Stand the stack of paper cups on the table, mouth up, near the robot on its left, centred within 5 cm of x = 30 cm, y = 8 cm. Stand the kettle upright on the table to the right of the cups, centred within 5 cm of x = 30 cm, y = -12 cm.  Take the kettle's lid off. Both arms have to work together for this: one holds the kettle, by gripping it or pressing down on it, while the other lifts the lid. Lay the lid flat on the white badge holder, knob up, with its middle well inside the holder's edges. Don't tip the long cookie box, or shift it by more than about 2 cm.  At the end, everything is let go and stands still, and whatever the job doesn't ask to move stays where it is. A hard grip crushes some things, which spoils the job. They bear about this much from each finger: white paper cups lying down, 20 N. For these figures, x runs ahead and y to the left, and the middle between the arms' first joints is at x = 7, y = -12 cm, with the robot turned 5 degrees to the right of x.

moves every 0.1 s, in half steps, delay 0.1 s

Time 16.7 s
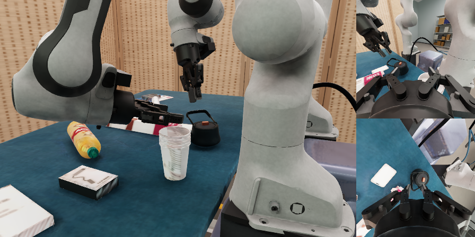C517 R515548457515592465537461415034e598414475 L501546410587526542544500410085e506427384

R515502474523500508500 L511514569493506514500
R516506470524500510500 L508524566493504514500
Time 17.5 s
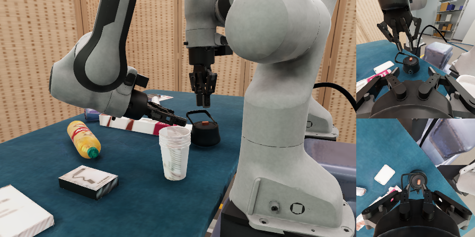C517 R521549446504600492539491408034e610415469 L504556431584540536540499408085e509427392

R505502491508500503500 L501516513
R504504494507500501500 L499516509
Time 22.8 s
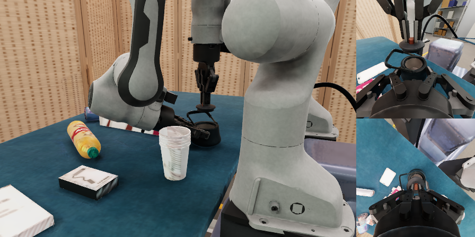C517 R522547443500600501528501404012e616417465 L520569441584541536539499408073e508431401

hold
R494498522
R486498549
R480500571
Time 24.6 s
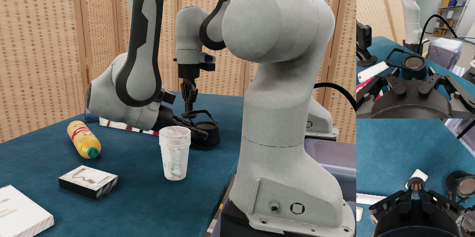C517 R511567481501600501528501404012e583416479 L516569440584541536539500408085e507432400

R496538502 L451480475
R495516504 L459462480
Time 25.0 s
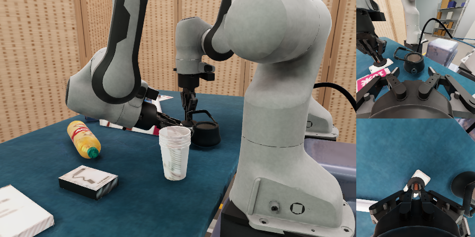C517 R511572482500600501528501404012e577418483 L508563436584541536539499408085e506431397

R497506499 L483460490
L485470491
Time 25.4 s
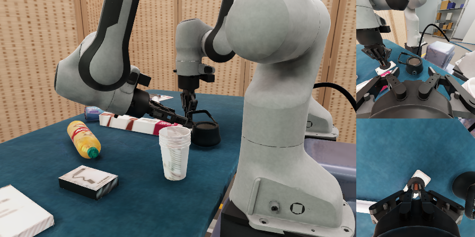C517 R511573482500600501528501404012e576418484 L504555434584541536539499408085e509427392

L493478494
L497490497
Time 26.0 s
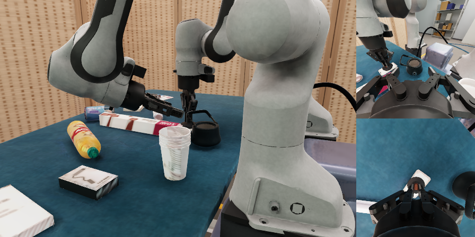C517 R510573482500600501528501404012e576418484 L502550434584541536539499408085e511425389

L494484496
L497488497
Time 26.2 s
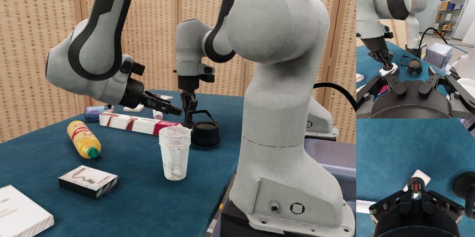C517 R510573482500600501528501404012e576418484 L501549433584541536539499408085e512424388

L497494499
hold
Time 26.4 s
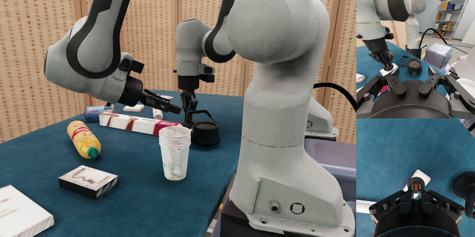C517 R510573482500600501528501404012e576418484 L501548433584541536539499408085e512424388

hold
hold
R500500500500500500520
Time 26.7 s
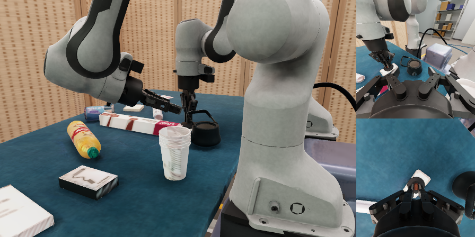C517 R510573482500600501528501404012e576418484 L501548433584541536539499408085e512424388

R500500500500500500520
R500500500500500500519
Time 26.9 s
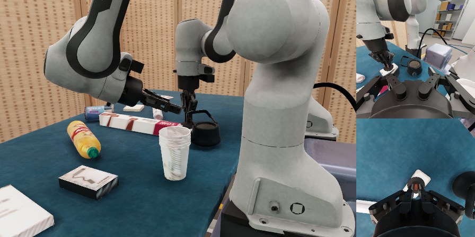C517 R510573482500600501528500404021e575418484 L501548433584541536539499408085e512424388

R500500500500500500511
hold
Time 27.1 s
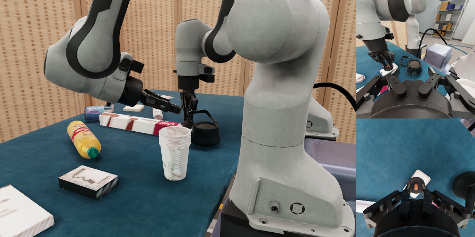C517 R510573482500600501528500404031e575418484 L501548433584541536539499408085e512424388

hold
hold
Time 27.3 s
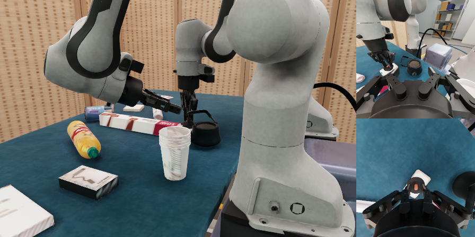C517 R510573482500600501528500404032e576418484 L501548433584541536539499408085e512424388

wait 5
R500478500
R500456500
R503430501
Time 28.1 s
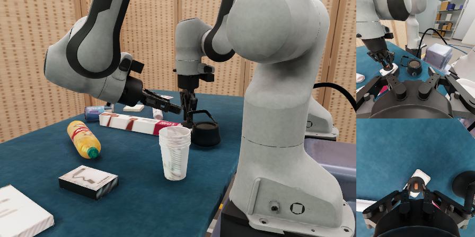C517 R510571482500600500527500404032e578418482 L501548433584541536539499408085e512424388

R506422500
R506418498
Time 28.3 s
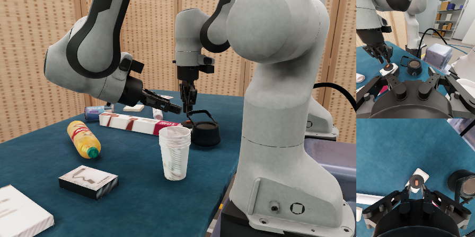C517 R510563482500600501527501404032e587416477 L501548433584541536539499408085e512424388

R506412498
R504428498
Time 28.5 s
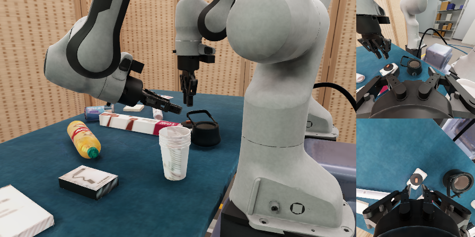C517 R510552482500600501527501404032e599415471 L501548433584541536539499408085e512424388

R504448498
R502482499
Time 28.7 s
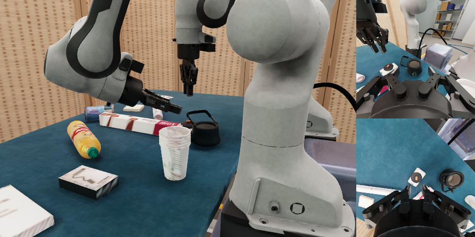C517 R510547482500600501527501404032e604415469 L501548433584541536539499408085e512424388

R502496499
hold
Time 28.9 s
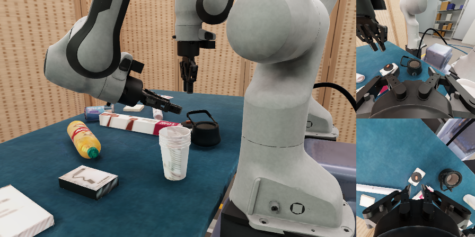C517 R510546482500600501527501404032e606415468 L501548433584541536539499408085e512424388

hold
hold
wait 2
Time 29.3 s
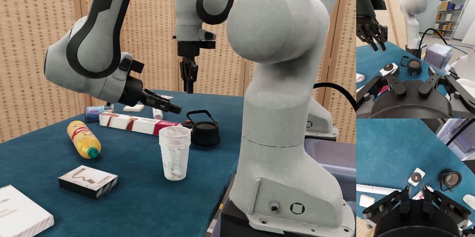C517 R510546482500600501527501404032e606415468 L501548433584541536539499408085e512424388

hold
hold
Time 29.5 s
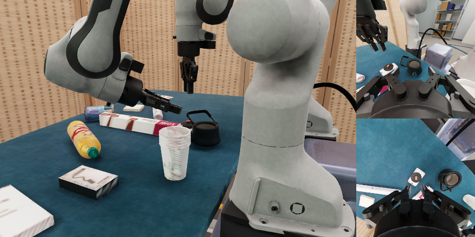C517 R510546482500600501528501404032e606415468 L501548433584541536539499408085e512424388

hold
hold
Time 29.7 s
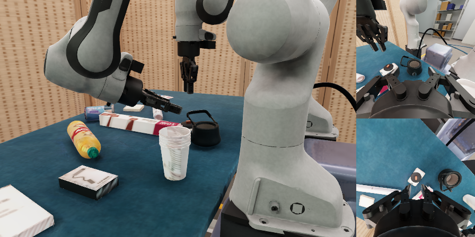C517 R510546482500600501528501404032e606415468 L501548433584541536539499408085e512424388

hold
hold
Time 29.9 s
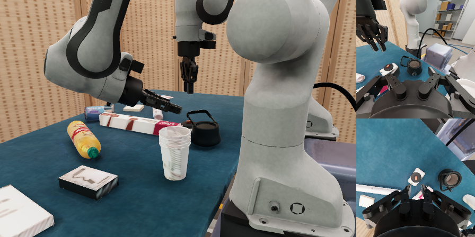C517 R510546482500600501528500404032e606415468 L501548433584541536539499408085e512424388

hold
hold
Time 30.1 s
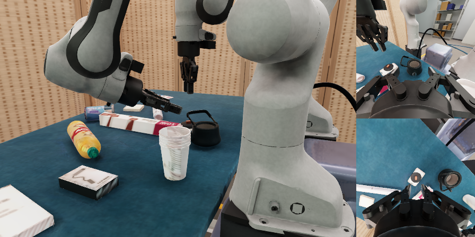C517 R510546482500600501528500404032e606415468 L501548433584541536539499408085e512424388

hold
hold
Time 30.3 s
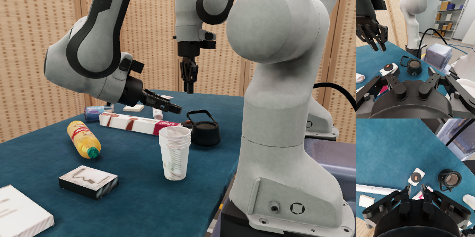C517 R510546482500600501528500404032e606415468 L501548433584541536539499408085e512424388

done
